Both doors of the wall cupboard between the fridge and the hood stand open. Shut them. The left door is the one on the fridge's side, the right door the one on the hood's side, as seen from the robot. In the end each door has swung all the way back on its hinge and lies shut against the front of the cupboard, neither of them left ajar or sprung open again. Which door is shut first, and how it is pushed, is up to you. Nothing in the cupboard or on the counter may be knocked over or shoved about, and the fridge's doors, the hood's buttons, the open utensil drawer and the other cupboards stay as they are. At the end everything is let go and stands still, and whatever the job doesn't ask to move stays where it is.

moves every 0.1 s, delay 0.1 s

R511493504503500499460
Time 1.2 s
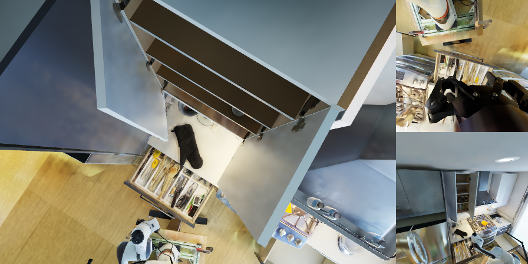C584 R423934147502600497405503531088e432870029

R521486508506500499460
R539474514511499497460
R554463519515498496460
R564455522518497495460
R568451523519497495460
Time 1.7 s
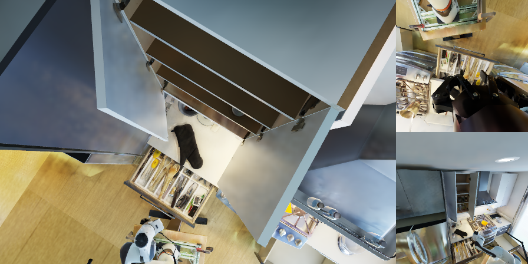C584 R432928151504600506405501531051e432871027

R569450523519497494460
R570450523519497493465
R570451524519497493475
R570451524519497492485
R570451524518497492495
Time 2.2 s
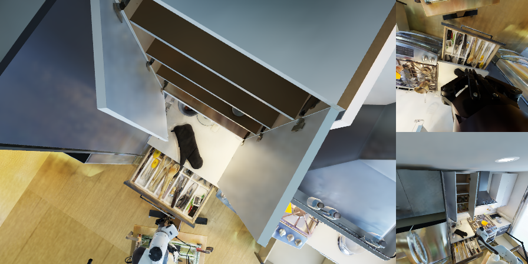C584 R456911160508595530404499530003e432873024

R570451523518498492500
R570451524518498492500
R571451525517498492500
R568455525516498492500
R565458524515498492500
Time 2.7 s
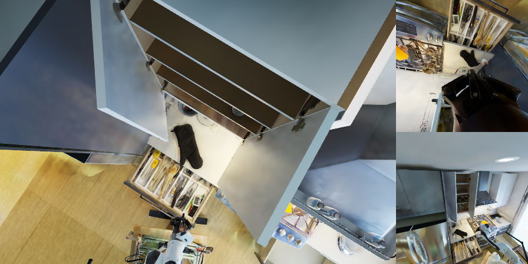C584 R477895168513585551404498528000e434873024

R559463522512498493500
R553467521511498494500
R549470521510498494500
R546472522510498495500
R544474522509497495500
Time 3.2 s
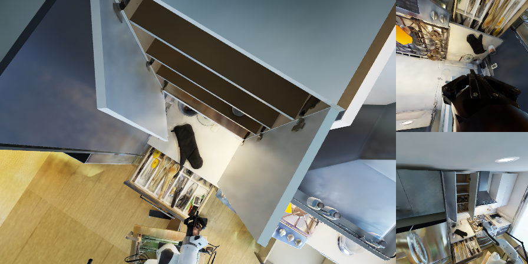C584 R500882175518573566404499527000e438870028

R545477522509497496500
R546480523509497497500
R546482524509497497500
R546486526507497497500
R546489529506498497500
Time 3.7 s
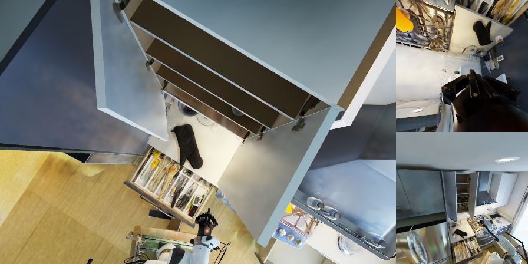C584 R516875180520564574404499526000e445867034

R545490530505498498500
R545492534504498498500
R544492537503498498500
R543492538503499498500
R541492543502499497500
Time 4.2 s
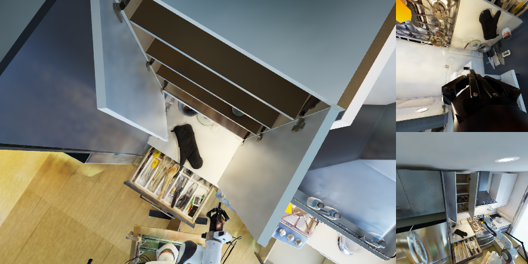C584 R531875189519560578403498525000e453864044

R538492546501499497500
R536492548501499497500
R526492549501499497500
R517491548500500496500
R504491544500500496500
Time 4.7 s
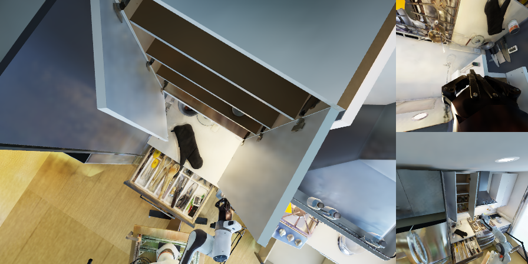C584 R541875203518559579403497525000e458861060

R494491541500500496500
R483491537501500497500
R474492534502501498500
R478492525503501499500
R475493524503502498500
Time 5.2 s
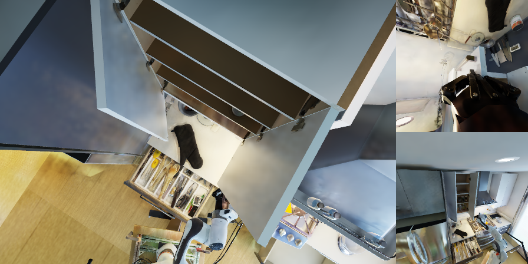C584 R536874216519559579403500524000e456860070

R469495526504502498500
R466496528505503498500
R464497533505503498500
R463498535505503498500
R465499535504503497500
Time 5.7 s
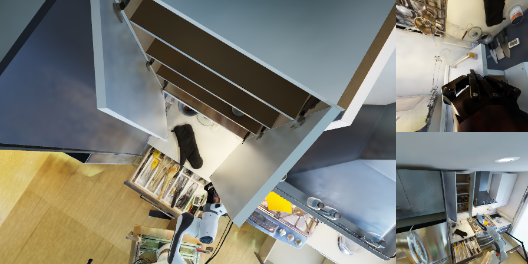C584 R525873225521555581403499525000e454860073

R468500538504503497500
R470500539504503497500
R474501540505503497500
R478500544505503497500
R481498547504503497500
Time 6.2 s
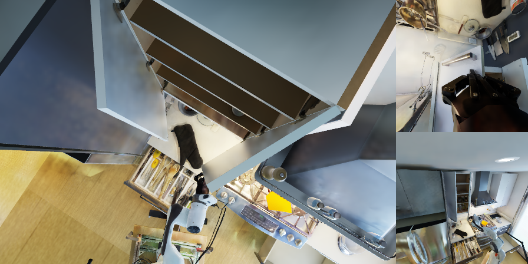C584 R511873238523550584404499527000e451860080

R483497549504504497500
R486496552504504497500
R488495555505504497500
R490495556505503497500
R493495558505503497500
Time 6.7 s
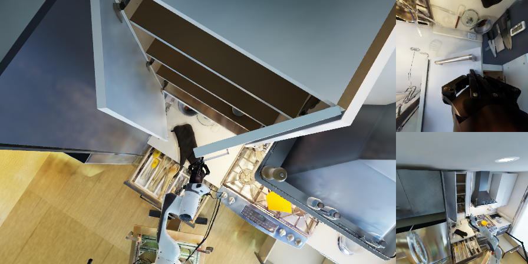C584 R505874252526546585404499529000e448862091

R496495560506503497500
R499494560506503498500
R504494561506503498500
R507494562507503498500
R509495561507503498500
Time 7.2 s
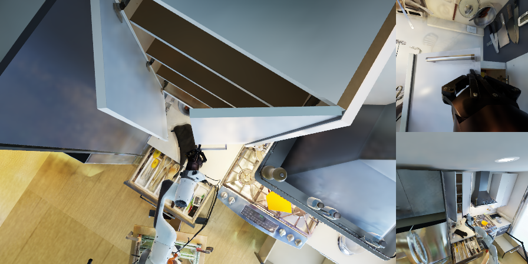C584 R501874269528542586405500531000e445868107

R506495553505503498500
R502496546504503499500
R486496528500502500500
R472496511497501502500
R472495501496500502500
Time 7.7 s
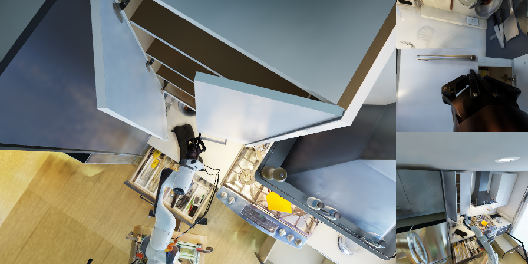C584 R500874285532537588406500534000e445878123

R468495488494500502500
R467498478493500502500
R466501470491500502500
R463504463490500503500
R461507459490499504500
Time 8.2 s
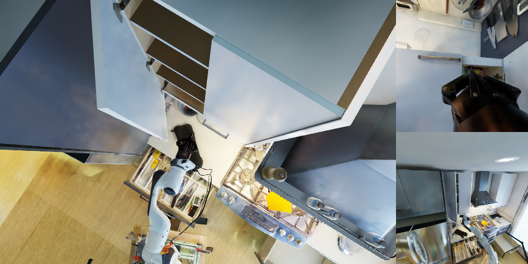C584 R487871284531540586406501533000e440876120

R462508457490499504500
R461510457490498504500
R461511457490498504500
R460511458491498504500
R459510460491498504500
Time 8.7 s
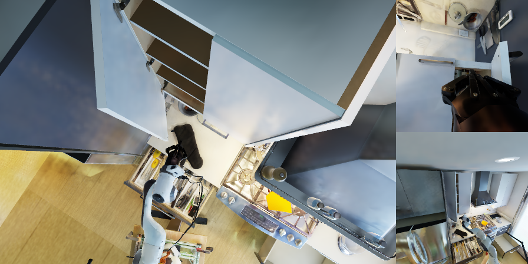C584 R473870273528548583405501532000e438868108

R457510462492498504500
R457509465492498503500
R455508471493497503500
R453507476494497502500
R453506480495497502500
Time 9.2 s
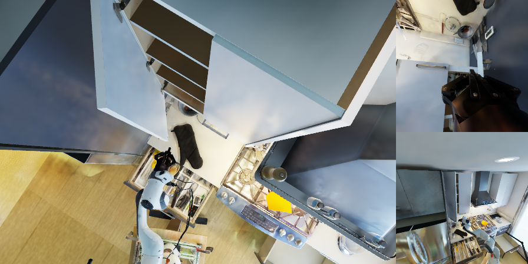C584 R456871264525555580404500529000e439863098

R454506490496497501500
R455505499497498501500
R458504505497498500500
R465502519
R472500532
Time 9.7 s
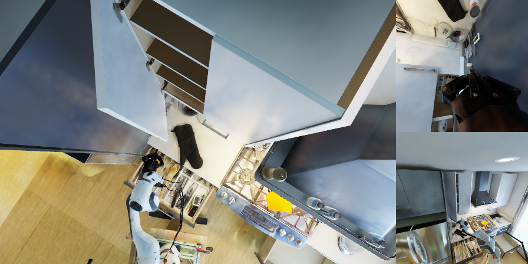C584 R439873262519558579403499524000e437863097

R476499541
R487499547
R497499550
R515499547499500497500
R528498543499500497500
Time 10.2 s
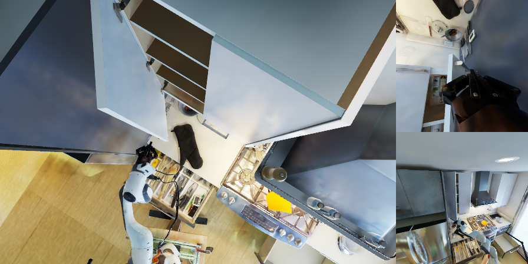C584 R432873274519558579403498525000e430869109

R527498532499499497500
R532497523501499497500
R534497517502499497500
R526497511502498498500
R530496512505498497500
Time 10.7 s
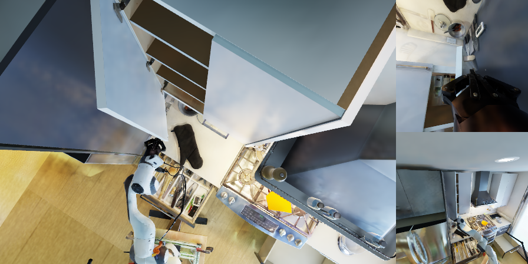C584 R444874283522557579404499527000e431876119

R535497513508498496500
R540499514510498496500
R546502515511498496500
R547503517512497496500
R545504518511497496500
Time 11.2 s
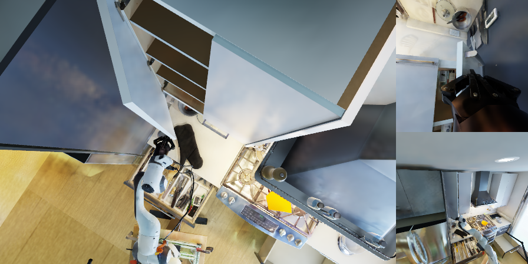C584 R458872287523548585404499527000e435877121

R543503520511498496500
R538503521510498496500
R528502519508498497500
R522500519507498497500
R517497518507498497500
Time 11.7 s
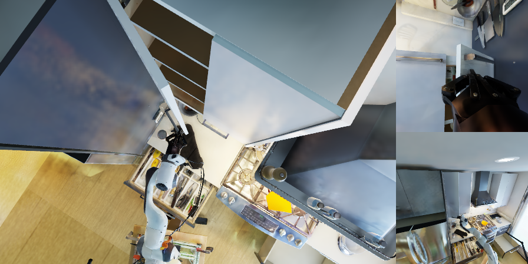C584 R473873292524537590404499527000e440880125

R514495518507498497500
R513496517506498497500
R511496515505498497500
R510496514504498497500
R509496513504498497500
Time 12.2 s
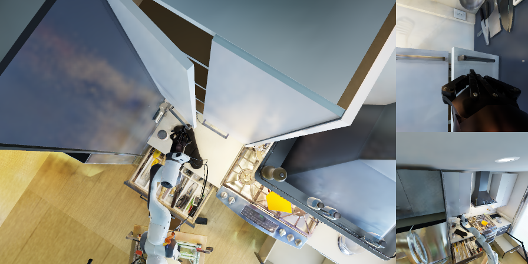C584 R479873296525531592403499526000e443884129

R509496512504499498500
R509497512504499498500
R507498511504499498500
R504498509503498498500
R502498507502498498500
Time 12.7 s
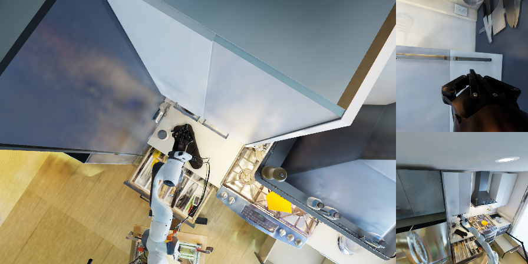C584 R481873299525528593404499526000e444887132

R501498506502498498500
R501497505
R501498504
R501499504
R501499503
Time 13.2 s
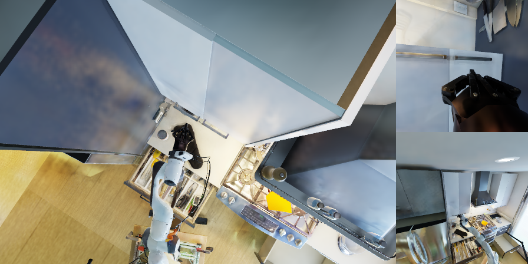C584 R482873300524526593403500525000e445889133

hold
hold
hold
hold
hold
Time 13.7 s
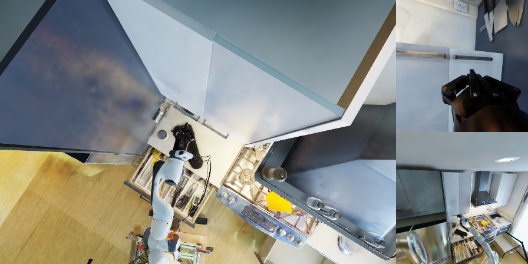C584 R482872301524525594403500525000e446890134

hold
hold
R496491484496500501540
R492481469492500502540
R487469451488500504540
R484464435483500505540
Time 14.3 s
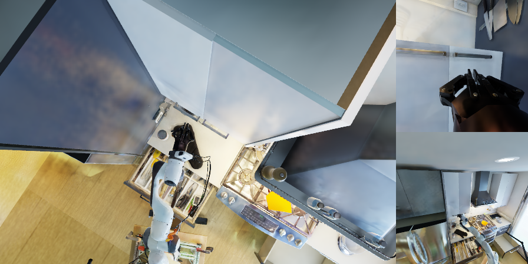C584 R481869299523526594403500524017e445887132

R484466427481501504540
R487472425481501504540
R494490443485502504540
R500505461489503504538
R504516478492504503529
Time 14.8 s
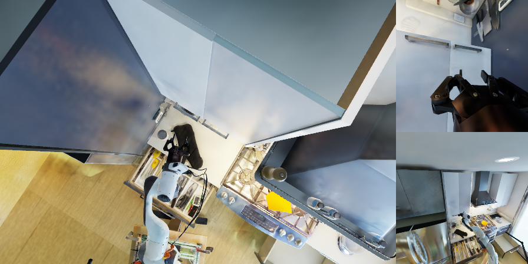C584 R475851280520539590402500522064e443874117

R506520487494504502519
R506518490495504501510
R505514489496504501500
R504509489496503501500
R502505491497502502500
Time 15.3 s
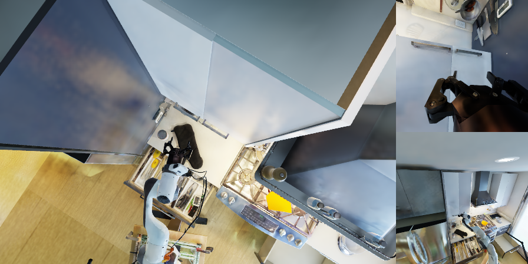C584 R475855278522543587403501524088e443872114

R501502493
R500500496
hold
R499500502
R500500503
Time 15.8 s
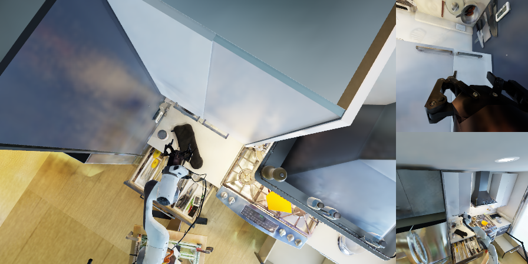C584 R476856275522546586403500525088e442870112

R500500503
R500500503
R500499503
R500499503
R500499503
R500499503
R500499503
R500499503
R500498502
R500497502
R501497502
